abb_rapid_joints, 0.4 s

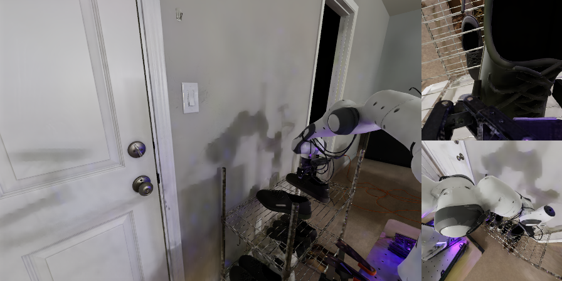R joints -35 66 -9 -70 12 135 -34, 557 -486 -49, 1 -1 -100, 22 98 -1, 81. Camera 70 629 533, 79 -55 -27, -58 -82 -3
MoveAbsJ [-34.5,66.3,-8.7,-69.6,12.4,135.1,-33.6], vmax, fine, tool0;
g_MoveTo 81.4;

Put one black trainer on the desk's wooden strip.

MoveAbsJ [-33.9,51.7,-9.6,-80.2,10.7,130.0,-33.4], vmax, fine, tool0;
g_MoveTo 42.0;
